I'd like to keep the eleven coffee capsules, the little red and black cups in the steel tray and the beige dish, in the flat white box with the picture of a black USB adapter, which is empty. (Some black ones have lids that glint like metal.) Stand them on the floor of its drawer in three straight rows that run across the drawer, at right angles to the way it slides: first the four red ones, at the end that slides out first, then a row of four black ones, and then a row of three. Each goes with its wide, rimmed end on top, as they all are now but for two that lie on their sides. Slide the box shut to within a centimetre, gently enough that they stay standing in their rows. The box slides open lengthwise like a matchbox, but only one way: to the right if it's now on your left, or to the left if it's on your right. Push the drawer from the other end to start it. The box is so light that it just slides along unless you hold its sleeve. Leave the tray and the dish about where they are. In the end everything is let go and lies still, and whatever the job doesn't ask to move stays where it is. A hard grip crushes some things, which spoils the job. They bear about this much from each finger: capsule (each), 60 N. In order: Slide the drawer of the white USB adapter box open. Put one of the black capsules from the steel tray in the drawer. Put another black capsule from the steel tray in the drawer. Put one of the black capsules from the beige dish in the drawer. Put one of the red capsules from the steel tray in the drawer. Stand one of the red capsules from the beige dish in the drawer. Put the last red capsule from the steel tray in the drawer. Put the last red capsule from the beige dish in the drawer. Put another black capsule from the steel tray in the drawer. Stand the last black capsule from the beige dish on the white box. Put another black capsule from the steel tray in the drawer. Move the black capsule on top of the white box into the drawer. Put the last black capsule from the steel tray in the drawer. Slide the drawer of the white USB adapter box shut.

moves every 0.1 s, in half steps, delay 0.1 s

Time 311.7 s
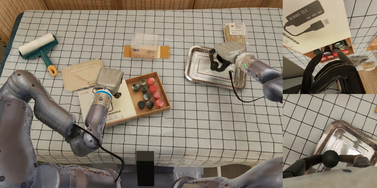C566 R566692364467594488466500594024e608611274 L473692341558581507508486599032e424618306

R405494426500452498490 L382500446490484503500
R413494432502452496490 L384498446490484503500e419480459
R416494435502454498490 L382498446490484503500e421476453
R441494456502462500490 L390500447490484503500
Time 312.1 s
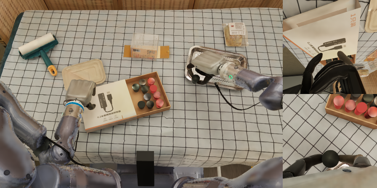C566 R547691349473594478437500578024e607598282 L449691329556582508497493600032e410615300

R462496472502468500490 L396500449490486503500
R489500489502482496490 L429500463492488503500
R500500498502494498490 L452500475494490502500
R504500502 L481498489496494500500
